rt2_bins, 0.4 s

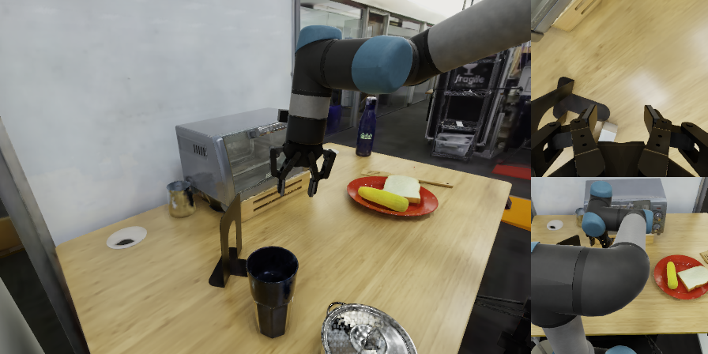R 499 125 152, 3 11 -99, -56 -82 -11, 55. Camera 165 494 401, 70 -59 -41, -65 -76 -2

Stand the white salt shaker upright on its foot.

0 93 180 93 142 176 88 89
